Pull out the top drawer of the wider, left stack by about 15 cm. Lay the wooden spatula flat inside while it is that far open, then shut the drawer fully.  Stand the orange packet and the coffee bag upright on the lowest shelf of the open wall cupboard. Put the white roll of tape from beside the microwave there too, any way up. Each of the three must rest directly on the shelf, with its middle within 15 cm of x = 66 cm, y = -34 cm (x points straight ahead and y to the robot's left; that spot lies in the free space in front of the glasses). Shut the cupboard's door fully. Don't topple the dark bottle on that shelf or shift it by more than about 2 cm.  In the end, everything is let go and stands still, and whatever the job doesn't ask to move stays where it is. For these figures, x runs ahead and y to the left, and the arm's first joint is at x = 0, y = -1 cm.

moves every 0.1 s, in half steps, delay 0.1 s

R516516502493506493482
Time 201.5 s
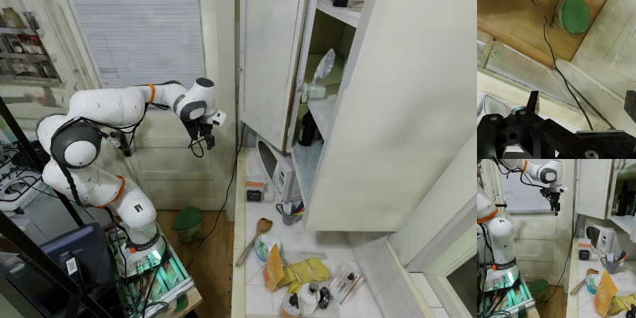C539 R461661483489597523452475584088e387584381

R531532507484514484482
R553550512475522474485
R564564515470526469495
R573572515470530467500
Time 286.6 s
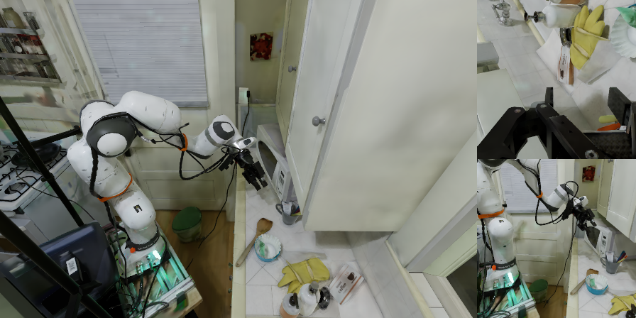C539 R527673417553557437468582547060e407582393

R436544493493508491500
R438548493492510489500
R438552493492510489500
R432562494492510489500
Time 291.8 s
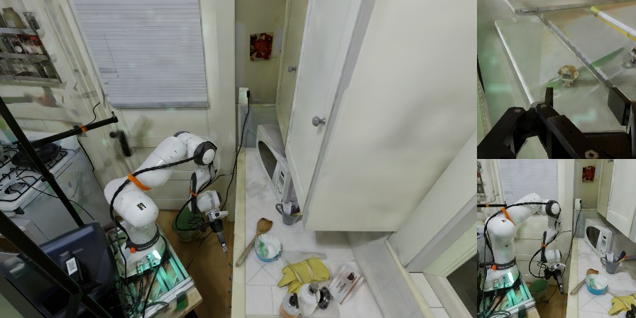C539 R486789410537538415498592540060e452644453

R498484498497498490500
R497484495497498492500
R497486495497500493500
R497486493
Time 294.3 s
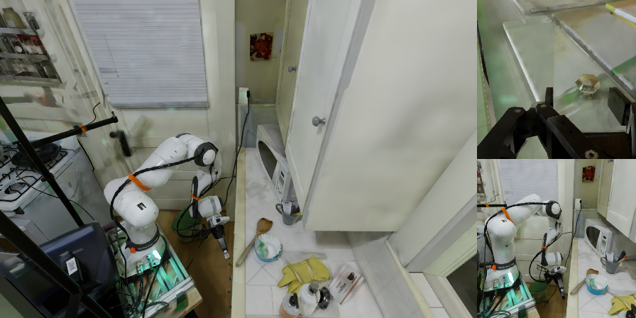C539 R489789399538534414502593537060e454647452

R529550454506496499500
R522540473504496499500
R518536488505496497500
R514532498505496497500
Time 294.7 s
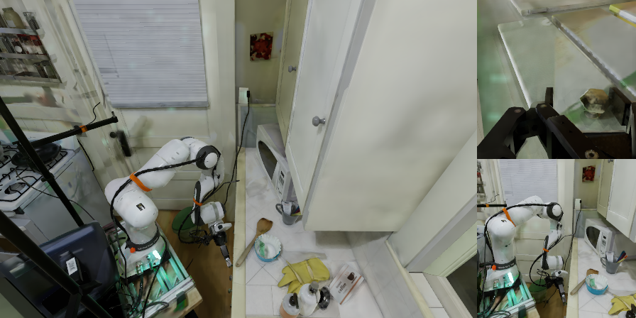C539 R491791392537534414501593537060e456649451

R514532502507496497500
R514530502507496497460
R512530502506496499460
R510524499504496499460
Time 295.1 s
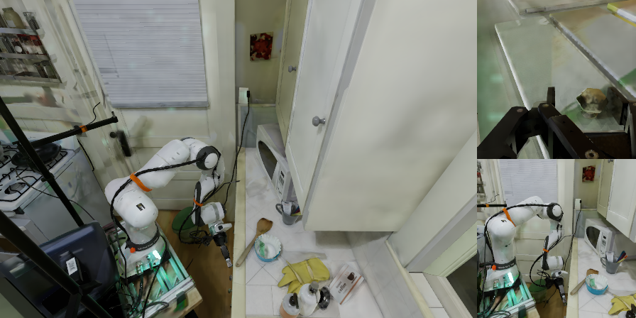C539 R492793392538535414501592538052e456650451

R508518497502498498460
R505508497500498498462
R505504497498500500468
R505504497498500500468
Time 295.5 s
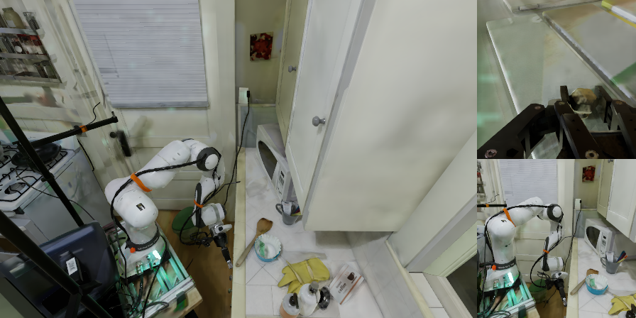C539 R493795392539536415501592540032e456652451

R505504497498500500468
R505504497
R505504497
R505504497
R505504497
R480504497500502500490
R458504496500504500490
R434504496502506502490
R411504497502508502490
R391504498503510505490
R377504498503514505490
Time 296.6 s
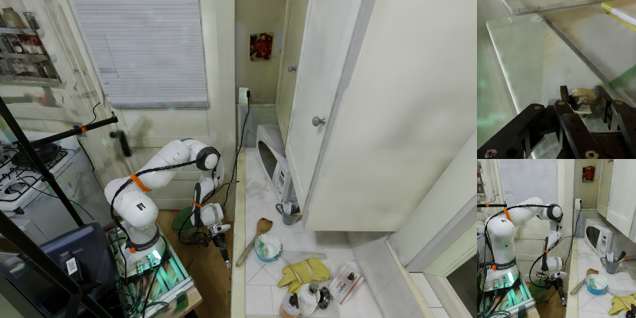C539 R490795392539536415501592540032e456652452

R371504497505516507490
R371504497505518507490
R373506498507518507490
R375506498507518507490
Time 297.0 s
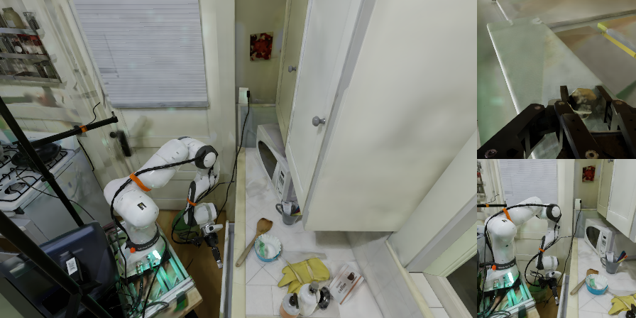C539 R479795393537536415501592540032e453651454

R377506498509518507490
R377506498509518507490
R383506499509518507490
R391506498509518507490
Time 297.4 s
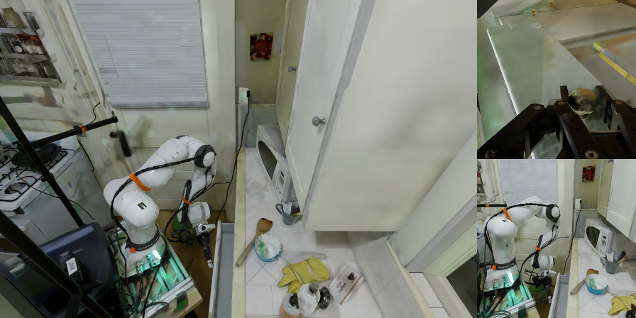C539 R466795393534538414501592540032e451651455

R411506499509516505490
R419506498509516505490
R427506500509516505490
R429506500509516505490
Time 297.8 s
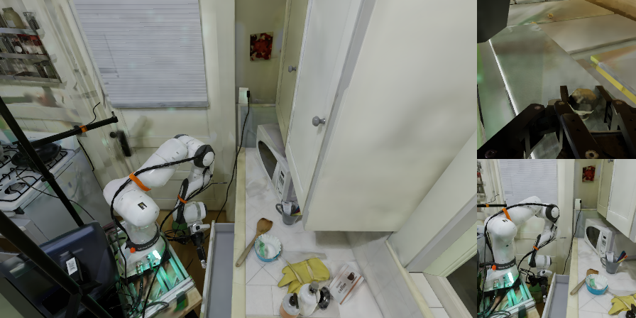C539 R458795393531539413501591541032e450650456

R437506499507514505490
R445506500507514505490
R452506499508512503490
R462506499508512503490
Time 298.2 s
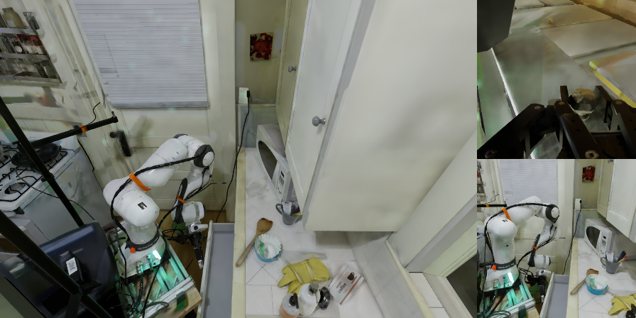C539 R455795393530539413501591541032e450650456

R470504500508512503490
R476504499508512503490
R482504499508512503490
R486504498508512503490
R486504498508512503490
R486504498508512503490
R486504498508512503490
R486504498508512503490
R486504498508512503490
R486504498508512503490
R486504498508512503490
R486504498508510503490
R486504498508510503490
R486504498508510503490
R486504498508510503490
R486504498506510503490
R486504498506510503490
R495500503504506501490
R505496509500500498490
R505496509500500498518
R505496509500500498518
